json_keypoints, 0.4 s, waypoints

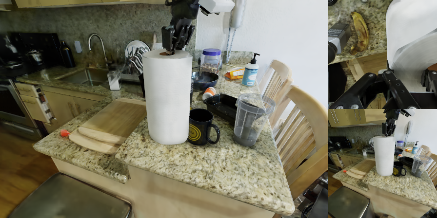R 648 243 265, 25 7 -97, -27 96 0, 40. Camera 263 572 384, 69 -51 -52, -61 -79 -3
{"arm": {"points": [618.4, 235.2, 380.8, 656.2, 214.6, 264.9, 640.1, 272.0, 264.8]}}

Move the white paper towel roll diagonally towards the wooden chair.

{"arm": {"points": [618.9, 234.5, 381.1, 661.7, 194.0, 265.2, 635.6, 290.6, 265.1]}}
